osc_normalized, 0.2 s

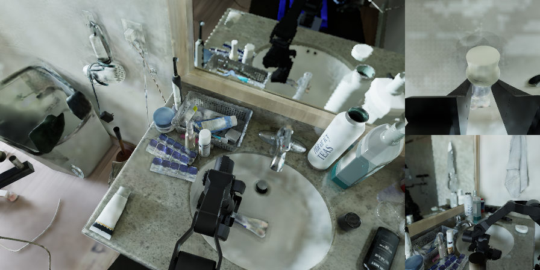R 381 -7 -100, -1 -36 -93, 100 0 -1, 22. Camera 153 1 755, 47 21 -86, 40 -92 0

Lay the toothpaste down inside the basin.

[0.001, -0.024, -0.058, 0.007, -0.005, -0.002, -0.29]
